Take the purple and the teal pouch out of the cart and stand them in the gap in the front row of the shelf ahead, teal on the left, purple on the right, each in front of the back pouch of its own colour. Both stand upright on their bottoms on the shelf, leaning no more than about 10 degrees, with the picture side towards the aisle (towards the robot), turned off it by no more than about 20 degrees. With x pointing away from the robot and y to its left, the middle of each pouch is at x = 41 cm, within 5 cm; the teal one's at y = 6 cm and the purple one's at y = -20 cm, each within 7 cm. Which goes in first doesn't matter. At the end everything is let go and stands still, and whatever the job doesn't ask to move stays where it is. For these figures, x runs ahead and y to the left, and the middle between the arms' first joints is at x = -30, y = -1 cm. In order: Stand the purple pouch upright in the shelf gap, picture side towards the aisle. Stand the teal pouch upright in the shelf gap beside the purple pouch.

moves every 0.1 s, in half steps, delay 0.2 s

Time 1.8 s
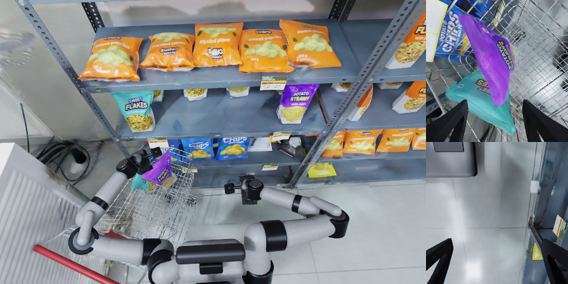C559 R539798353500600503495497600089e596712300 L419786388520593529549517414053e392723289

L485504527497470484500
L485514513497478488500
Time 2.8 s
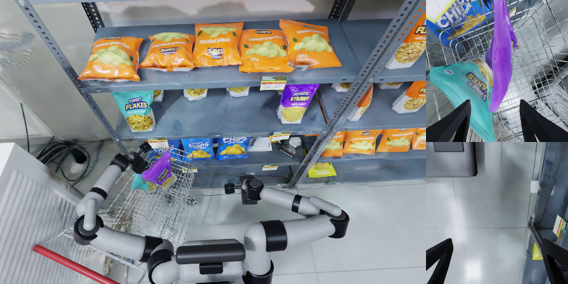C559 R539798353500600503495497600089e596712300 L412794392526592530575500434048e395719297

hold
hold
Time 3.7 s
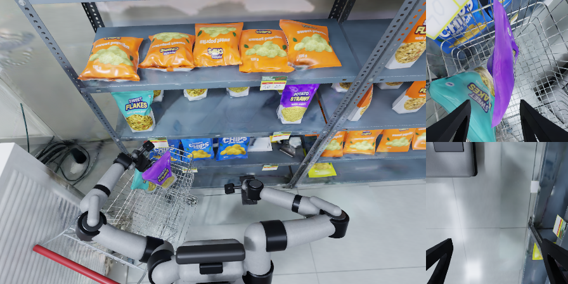C559 R539798353500600503495497600089e596712300 L416797396526591531574502433048e397719301

L505544512
L507532514
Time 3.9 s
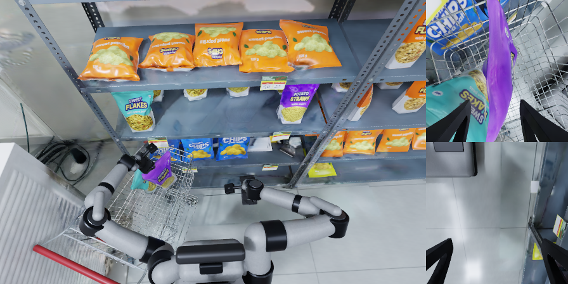C559 R539798353500600503495497600089e596712300 L418805396527591530574500433048e399720305

L504538510
L506544502e524494533
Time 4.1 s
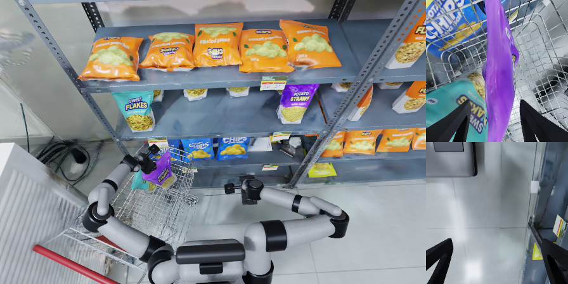C559 R539798353500600503495497600089e596712300 L419808398527591531574501432048e401720308

L506538502e526484533
L500524506
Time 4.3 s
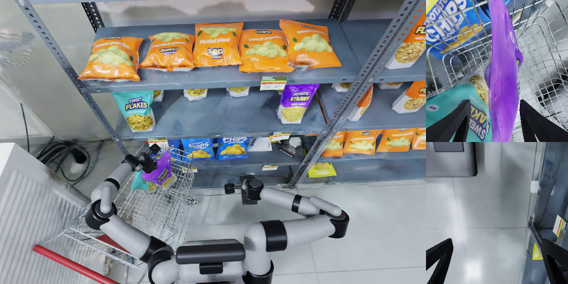C559 R539798353500600503495497600089e596712300 L420811400527591532574501433048e403720310

L508512510
L498516506
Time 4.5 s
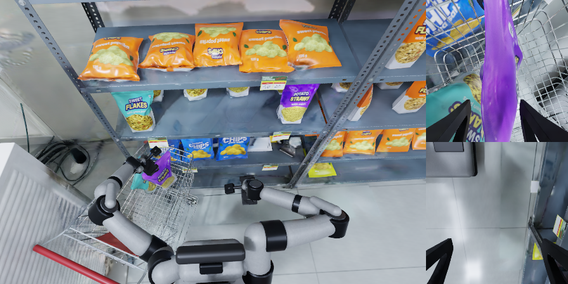C559 R539798353500600503495497600089e596712300 L420815399527591530574500433048e405719313

L500520502e517494519
L502520502e521492521
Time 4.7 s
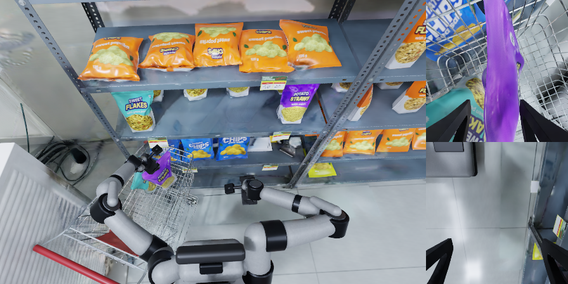C559 R539798353500600503495497600089e596712300 L421815401527591531574502432048e406719315

L496516500
L498508502500500502460
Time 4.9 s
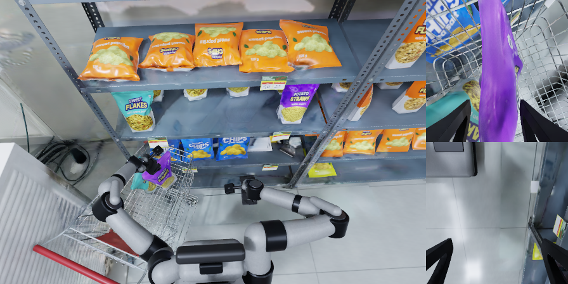C559 R539798353500600503495497600089e596712300 L422818401528591531574500433048e408719316

L494506502500500500460
L492504502500500500467
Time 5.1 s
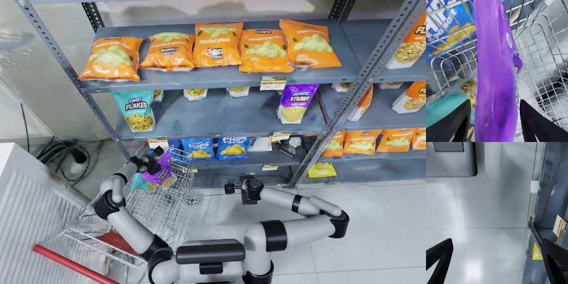C559 R539798353500600503495497600089e596712300 L423819401527591531574501432041e409719317

L490504502500498502481e508496506
L490504502500498504483e506496506
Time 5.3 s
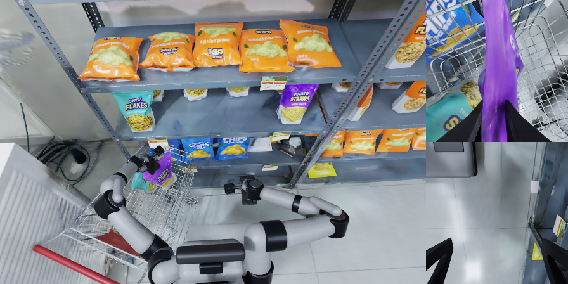C559 R539798353500600503495497600089e596712300 L423818401528591530573500432019e409719318

L488506501500500504483
L488506501502500504483
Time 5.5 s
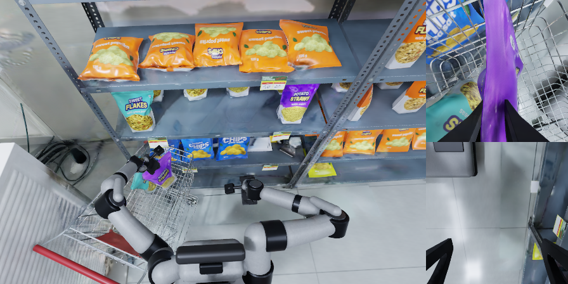C559 R539798353500600503495497600089e596712300 L423818401528591530574499432018e410718318

L488506499
L490504500
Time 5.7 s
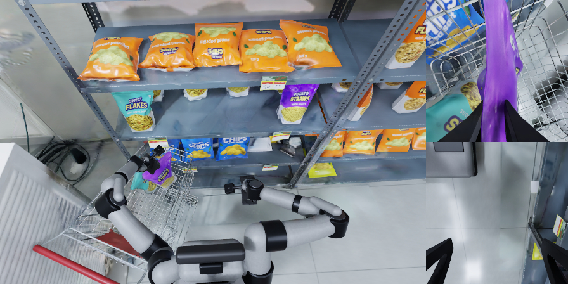C559 R539798353500600503495497600089e596712300 L423818402528591530573500432018e410718318

L492506500
L492506498
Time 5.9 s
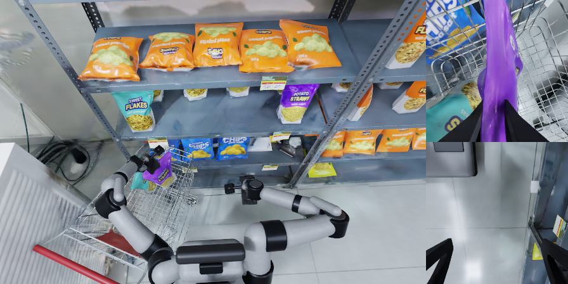C559 R539798353500600503495497600089e596712300 L423818402528591530573500432018e410718318

L490506498
L492506498
L492506498
L492506500
L492506498
L495500484496498500490
L498492468492498496490
L496460460490498492490
L490432457488498491486
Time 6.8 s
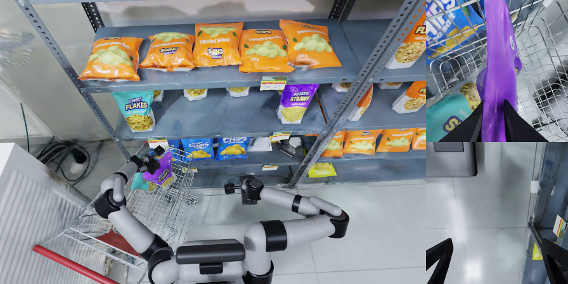C559 R539798353500600503495497600089e596712300 L424818400530591530573499432016e409717317

Re492482504 L491392482494498494490
Re490478504 L498364508500500496490
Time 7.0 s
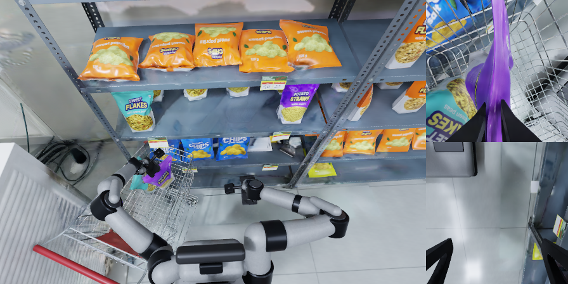C559 R539798353500600503495497600089e596711300 L424816394532592525573493432011e407714315

R492482510505500512500 L503354516502500494491e503420470
R481466515509502524500 L502362508
